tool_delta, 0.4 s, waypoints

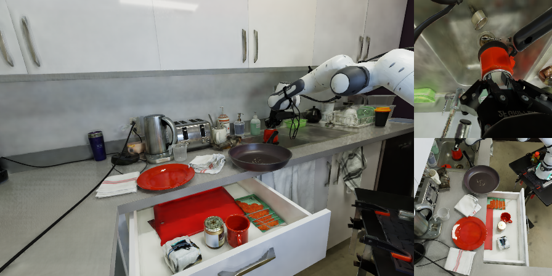R 431 297 1254, -12 91 39, -96 0 -29, 35. Camera 381, -2 25 97, 100 7 0

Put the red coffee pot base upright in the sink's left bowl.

R521402578507497515523
